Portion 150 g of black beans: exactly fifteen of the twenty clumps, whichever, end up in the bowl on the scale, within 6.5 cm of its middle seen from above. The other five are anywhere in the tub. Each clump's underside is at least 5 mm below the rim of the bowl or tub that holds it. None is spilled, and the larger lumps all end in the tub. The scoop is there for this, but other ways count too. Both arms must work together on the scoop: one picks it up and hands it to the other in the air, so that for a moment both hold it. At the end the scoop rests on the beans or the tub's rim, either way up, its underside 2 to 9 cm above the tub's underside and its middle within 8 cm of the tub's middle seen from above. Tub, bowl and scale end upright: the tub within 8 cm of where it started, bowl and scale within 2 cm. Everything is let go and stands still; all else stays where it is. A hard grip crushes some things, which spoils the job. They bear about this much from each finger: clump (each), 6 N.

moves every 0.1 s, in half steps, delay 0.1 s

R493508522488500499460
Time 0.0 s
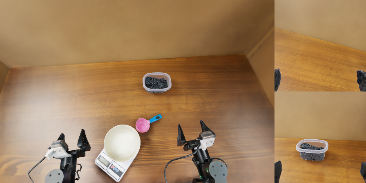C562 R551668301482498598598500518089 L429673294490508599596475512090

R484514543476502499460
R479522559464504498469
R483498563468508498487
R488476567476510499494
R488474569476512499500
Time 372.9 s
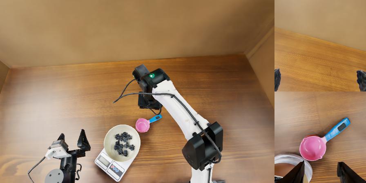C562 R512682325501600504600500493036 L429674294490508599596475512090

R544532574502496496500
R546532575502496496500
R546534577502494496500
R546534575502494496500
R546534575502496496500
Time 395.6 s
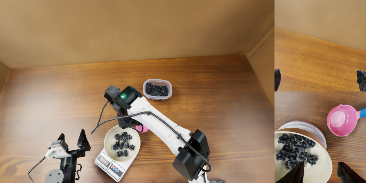C562 R492683305504600500597496524036 L429674294490508599596475512090

R548484569508454498500
R548486569508454498500
R548488571508456498500
R548494571508456496500
R546500573508454496500
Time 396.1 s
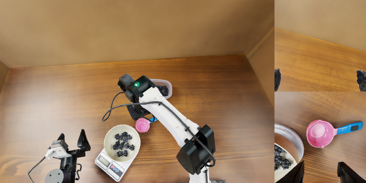C562 R502682316505600502589495545036 L429674294490508599596475512090

R544504572506454496500
R546506573506454496500
R546506573506456496500
R546508573506456496500
R544508572508456496500
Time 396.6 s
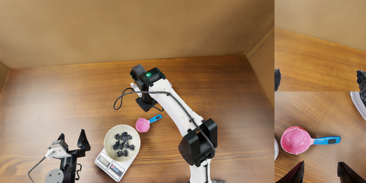C562 R511684327505600505576493565036 L429674294490508599596475512090

R546510573508456496500
R546510571506456496500
R548510573506456496500
R548510573508456498500
R548510573508456498500
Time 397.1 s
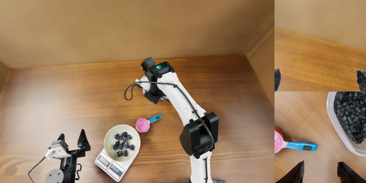C562 R520687339504600508559491580036 L429674294490508599596475512090

R546510573508456496500
R544512568506454496500
R545514564504454496500
R543520556502458498500
R540522548500462498500
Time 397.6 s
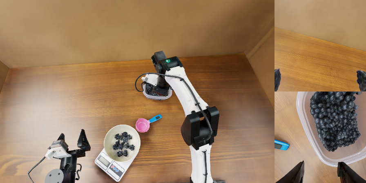C562 R529691351504599511539488591036 L429674294490508599596475512090

R530522538500468500500
R516520533502476502500
R508518530504484502500
R503516528506490504500
R505516526504494504500
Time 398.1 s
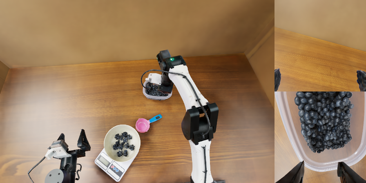C562 R533695356504599512525487596036 L429674294490508599596475512090

R507518520
R507522518500498504500
R507522520
R507516518
R507514512
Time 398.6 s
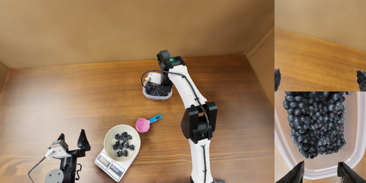C562 R533698359503599515524485596036 L429674294490508599596475512090

R505514510
R505508510
R503506510
R503506510
R503506510
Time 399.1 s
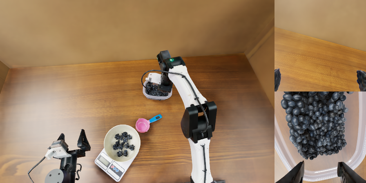C562 R534699359503599514524486596036 L429674294490508599596475512090

R503504510
R502498508
R500494506
R498494504
hold
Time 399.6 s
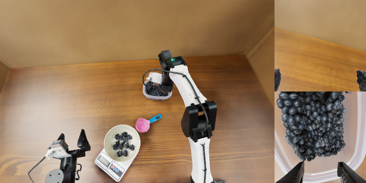C562 R534699360502599514524486596036 L429674294490508599596475512090

hold
hold
R503516490498500498491
R507532480492500498491
R509546478490500497495
R509546484494500498500
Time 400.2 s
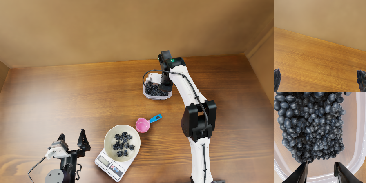C562 R534702360501599514523486596028 L429674294490508599596475512090

R506544492
R507544490494500498500
R507544490494500498500
R507548488492500498500
R507544482490500497500
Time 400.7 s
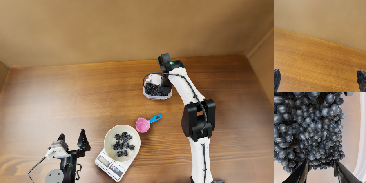C562 R534707362501599517523484596028 L429674294490508599596475512090

R507540482492500498500
R507538484492500498500
R507534484492500498500
R507534486492500498500
R505536486494502498500
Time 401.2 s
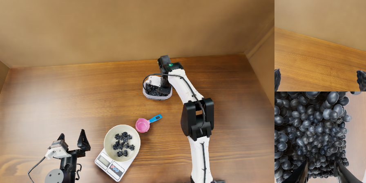C562 R534711363501599517523484596028 L429674294490508599596475512090

R505534486494502498500
R505532488
R507530488494502498500
R507528488494502496500
R507528486494502496500
